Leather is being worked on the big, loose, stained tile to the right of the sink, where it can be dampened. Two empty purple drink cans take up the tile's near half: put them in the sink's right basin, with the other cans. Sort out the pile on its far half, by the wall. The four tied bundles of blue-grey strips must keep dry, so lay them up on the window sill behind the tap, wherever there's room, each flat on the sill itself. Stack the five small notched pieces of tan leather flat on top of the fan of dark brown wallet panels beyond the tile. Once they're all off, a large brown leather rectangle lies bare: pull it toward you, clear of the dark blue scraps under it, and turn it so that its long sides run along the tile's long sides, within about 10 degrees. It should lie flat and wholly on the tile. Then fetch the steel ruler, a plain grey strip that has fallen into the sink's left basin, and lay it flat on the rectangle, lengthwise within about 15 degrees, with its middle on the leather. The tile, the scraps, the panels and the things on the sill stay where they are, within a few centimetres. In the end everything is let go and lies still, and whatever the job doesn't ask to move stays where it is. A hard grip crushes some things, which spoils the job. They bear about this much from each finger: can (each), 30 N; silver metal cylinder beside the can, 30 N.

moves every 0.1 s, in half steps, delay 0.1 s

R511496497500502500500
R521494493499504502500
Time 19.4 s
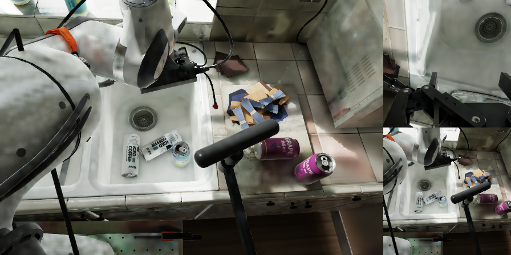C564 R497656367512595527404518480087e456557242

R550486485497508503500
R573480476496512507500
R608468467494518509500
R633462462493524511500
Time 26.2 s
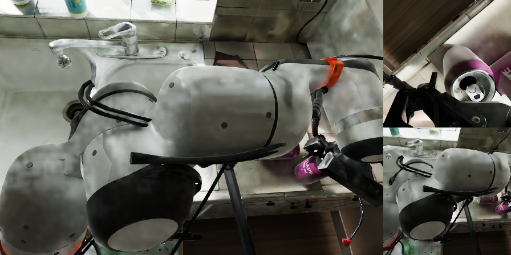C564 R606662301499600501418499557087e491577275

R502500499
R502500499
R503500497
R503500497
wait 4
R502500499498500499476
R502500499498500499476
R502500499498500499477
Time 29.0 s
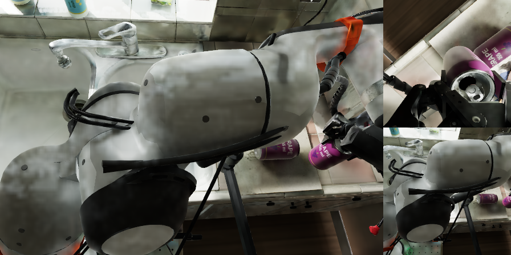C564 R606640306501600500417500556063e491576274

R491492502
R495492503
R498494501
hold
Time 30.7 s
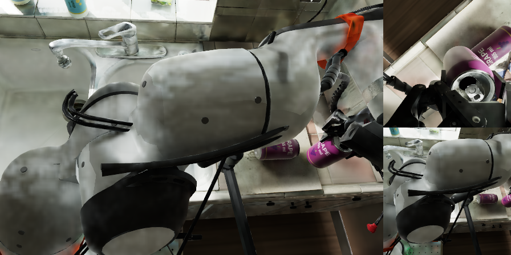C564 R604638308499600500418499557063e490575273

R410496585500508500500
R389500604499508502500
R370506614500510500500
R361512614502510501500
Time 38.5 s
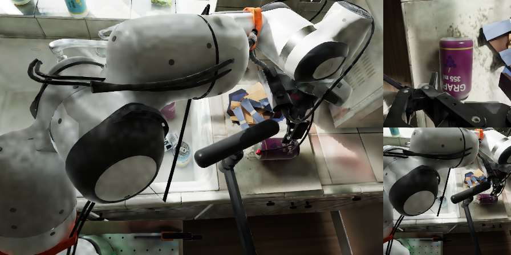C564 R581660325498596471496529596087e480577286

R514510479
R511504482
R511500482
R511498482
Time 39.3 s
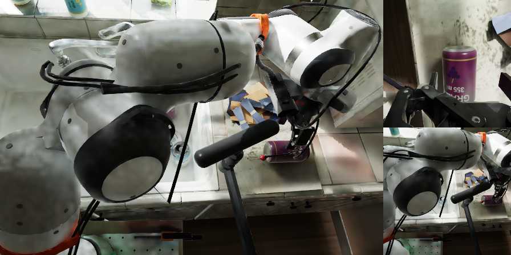C564 R584661321497595470499530595087e482579286

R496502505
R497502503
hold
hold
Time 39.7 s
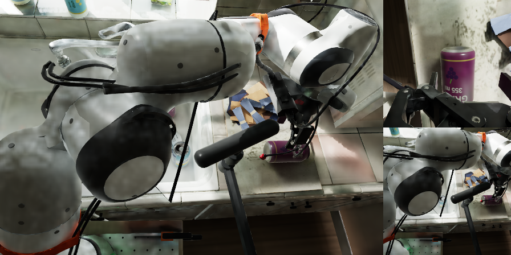C564 R584662322497595470498530595087e482579286

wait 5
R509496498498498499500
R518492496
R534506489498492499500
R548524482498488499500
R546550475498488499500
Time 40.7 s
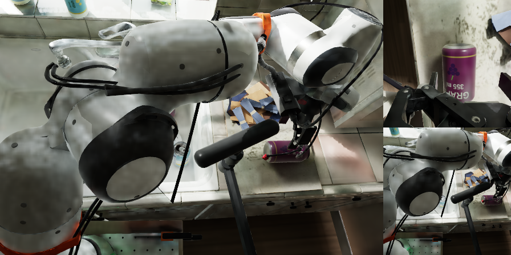C564 R586661321497595470498530595087e483580286

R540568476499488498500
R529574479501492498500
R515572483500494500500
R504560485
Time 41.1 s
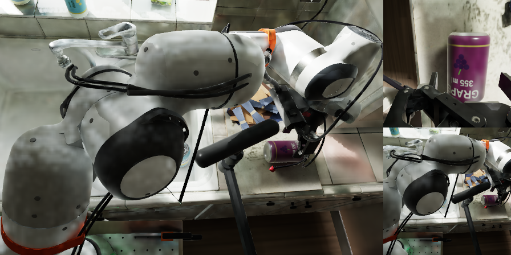C564 R591669317499595468495532595087e486583288

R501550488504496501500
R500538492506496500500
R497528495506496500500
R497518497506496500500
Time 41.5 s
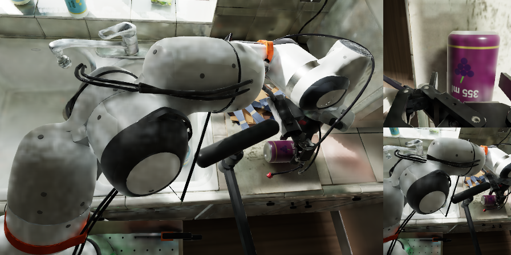C564 R592676315498594467495533594087e487584289

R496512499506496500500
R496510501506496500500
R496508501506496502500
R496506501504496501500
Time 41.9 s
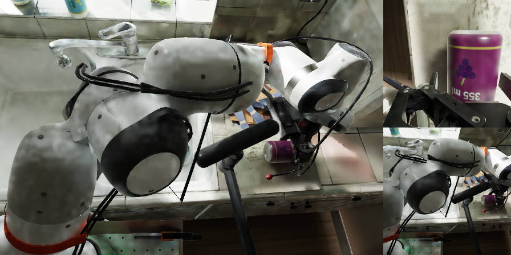C564 R592677315499595467495533594087e487584289

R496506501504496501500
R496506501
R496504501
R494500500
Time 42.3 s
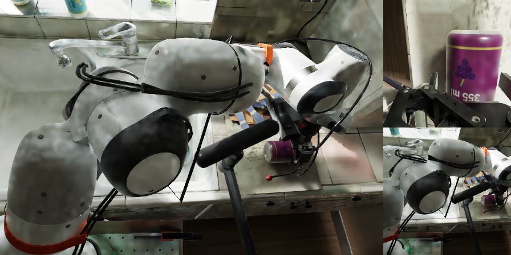C564 R593678315499595468493532595087e487584289

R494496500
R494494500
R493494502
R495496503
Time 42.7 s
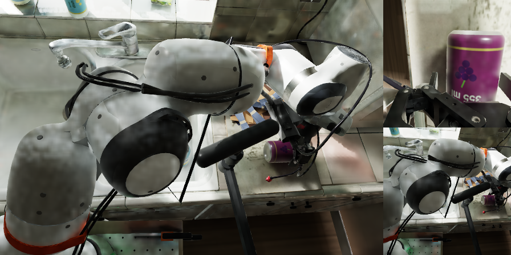C564 R592678315499595469493531595087e487584289

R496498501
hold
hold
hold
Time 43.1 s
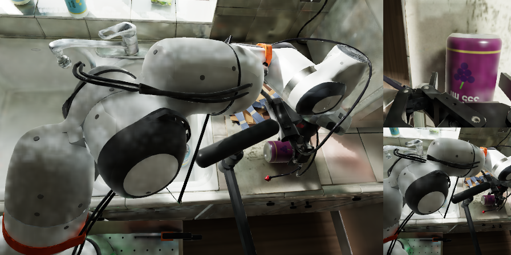C564 R591678315499595469493530595087e487583288

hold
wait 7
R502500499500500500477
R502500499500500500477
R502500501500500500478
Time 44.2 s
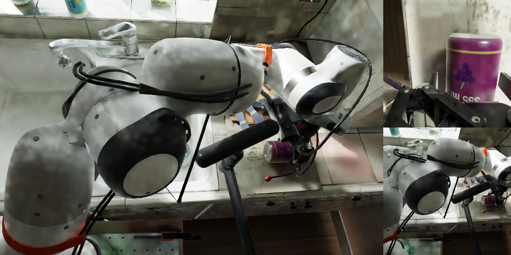C564 R592678315499595469493530595078e487583288

R502500501500500500494
R502490501
R502482501
R501460502
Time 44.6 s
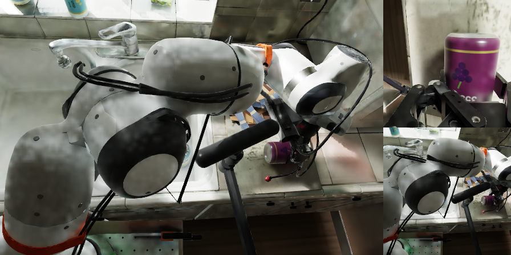C564 R592678315499595469493530595065e486583288

R499440504
R495410511
R492388514
R490382522
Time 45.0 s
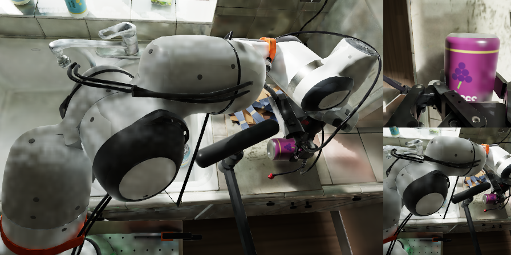C564 R592670316499596471493529596065e486582287

R489384526
R492410523494498498500
R495436519492498498500
R498464508490500497500
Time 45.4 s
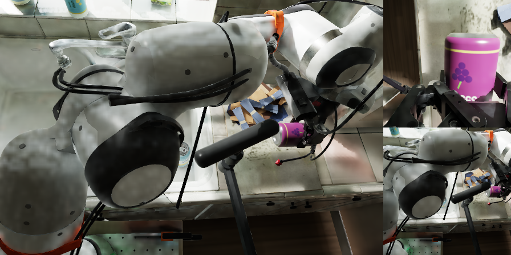C564 R590655321499596473492527596065e485580285

R500482500490500499500
R502490494490502499500
R504494495492502500500
R504494493492502498500
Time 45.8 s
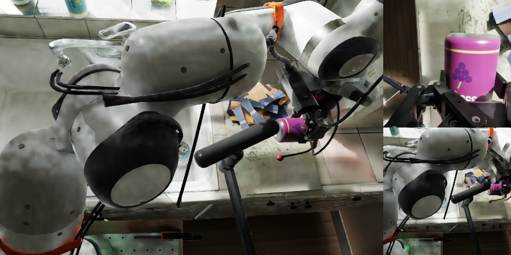C564 R589652322499596473492527596065e485580285

R505494495492502498500
R505496497492502498500
R504498499
R504502501
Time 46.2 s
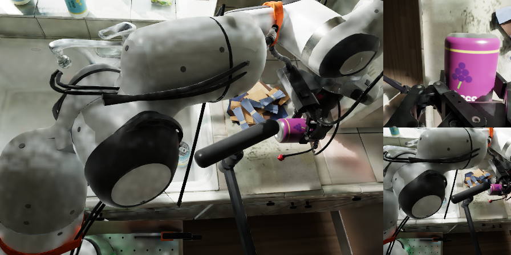C564 R589651321499596470492529595065e485580285

R504504501
R502504501
hold
hold
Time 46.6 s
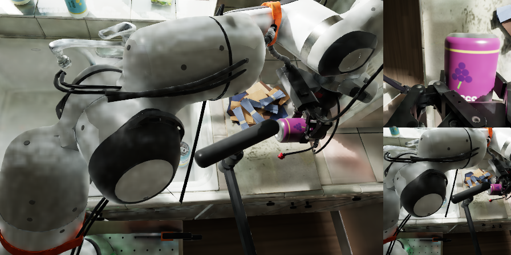C564 R590652321499595469493531595065e485581286

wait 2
R489498503501496502500
R477500508501492502500
R447504519502482507500
R420506528504472509500
R377512539506458516500
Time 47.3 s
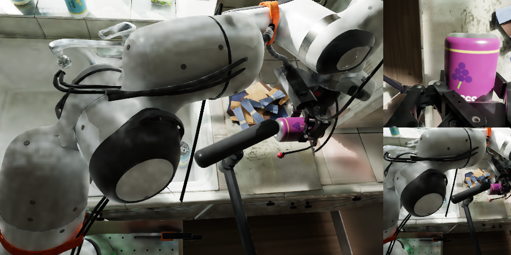C564 R588652323500595468490532594065e484580286

R347518545509450519500
R323524549513444522500
R308528549515440523500
R305534546515440523500
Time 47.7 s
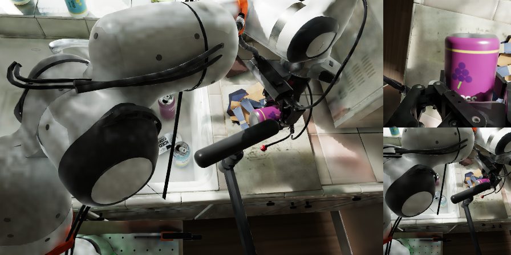C564 R570654332499595468467530590065e476574283

R304540542515442521500
R308550537516444519500
R313556532516446519500
R317566527516448517500
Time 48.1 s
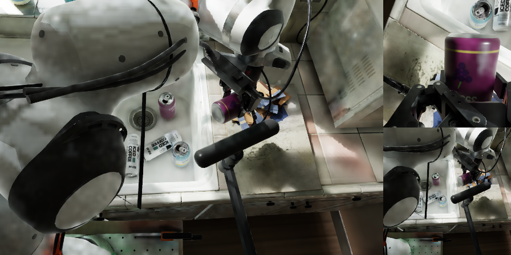C564 R544659341498596472442522579065e466566275

R320572523516452517500
R325582519517456513500
R326588515515460512500
R329594511516464511500
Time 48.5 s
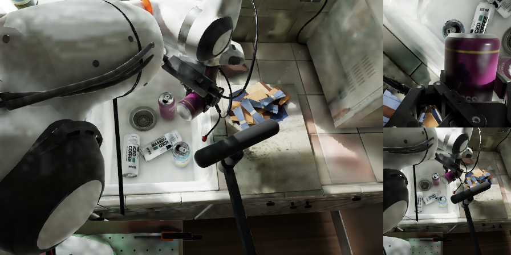C564 R519669348497597477425514565065e461563269

R330598510516466511500
R334604509516472509500
R334606507516476509500
R340608508516484509500
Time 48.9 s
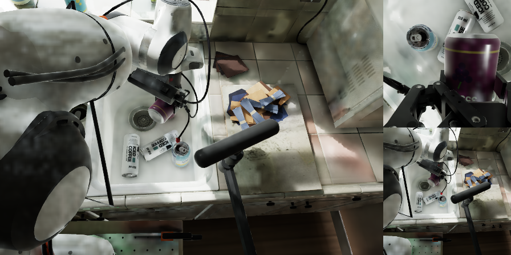C564 R497684353500598481415510551065e457562268

R348610510516488509500
R369610518515494506500
R386614523513496506500
R427606532509498505500
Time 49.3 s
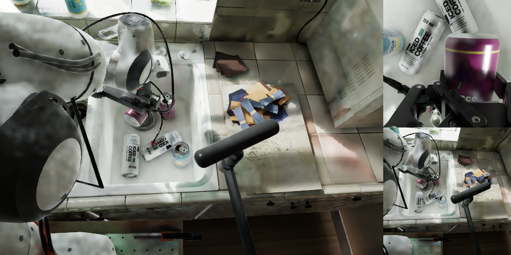C564 R476699356500599488410505544065e453563272

R460598539509500505500
R502592544507502504500
R530586550509500505500
R534588542509500505500
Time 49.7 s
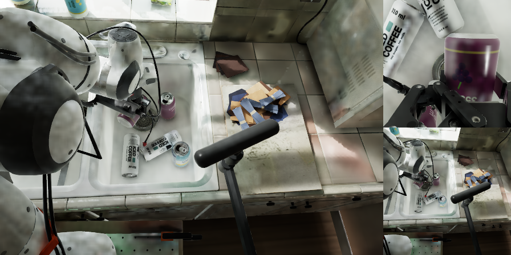C564 R470712362500600492410503543065e451568282

R530590533509500505500
R516586519507500504500
R504580509505500504500
R499566504
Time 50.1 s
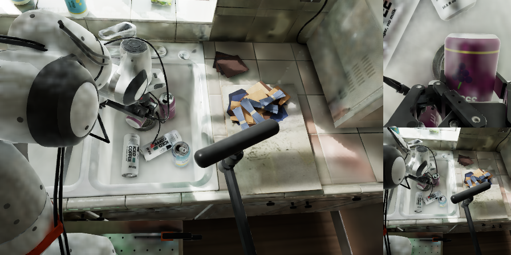C564 R475724366500600495409502542065e452575292

R498556501
R498542501
R500532500
R501520498
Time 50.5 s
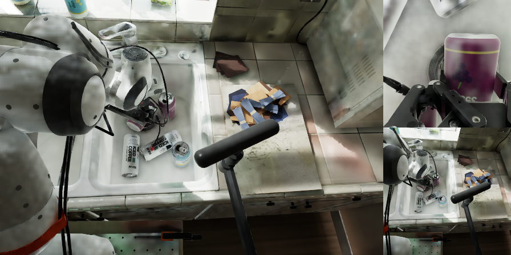C564 R474732367500600495409502542065e452579297

R501512498
R501508496
R501508496
R499508496
R499508496
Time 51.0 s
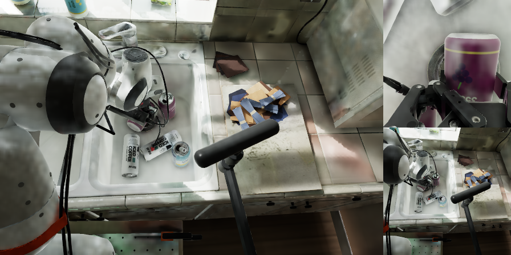C564 R474733367499600495409502542065e452580298

R500508494
R500506494
R500506492
R498504491
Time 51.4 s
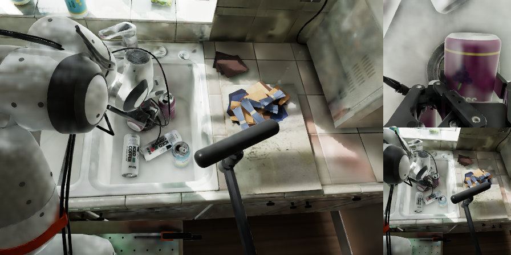C564 R475734368498600497410500543065e452580298

R498504491
R498504491
R498504491
R498504491500500500522
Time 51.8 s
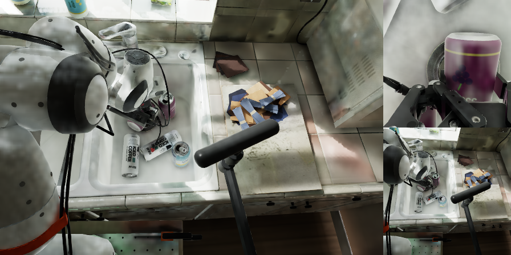C564 R475734368498600497410500543065e452580298

R498502491500500500522
R498492491498500499522
R499476496498500499509
R500442500
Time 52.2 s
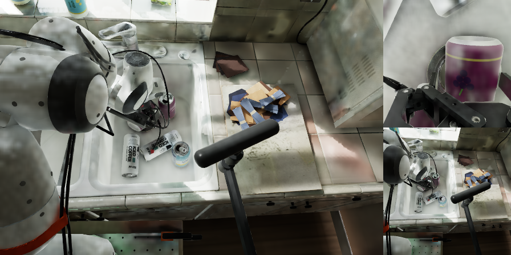C564 R474735367498600497410500543087e452580298

R500410500
R511368499500494500500
R524336496498490499500
R542312491499486498500
